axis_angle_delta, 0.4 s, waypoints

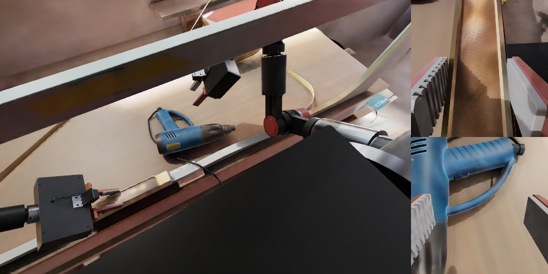R 477 -206 150, 19 54 -82, 94 -33 0, 55. L 320 125 83, -4 -73 -68, -100 5 0, 34. Base. Head -29 60. Camera 101 -29 613, 43 -24 -87, -50 -87 -1

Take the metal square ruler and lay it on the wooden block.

right position: 0.1 0.0 -0.1; rotation: -0.23 0.47 -0.85 0.2
left position: 0.0 0.0 -0.2; rotation: -0.86 0.49 -0.13 0.1; gripper: 5.5
base: -0.1 0.0 0.0
head: 0.1 -0.1
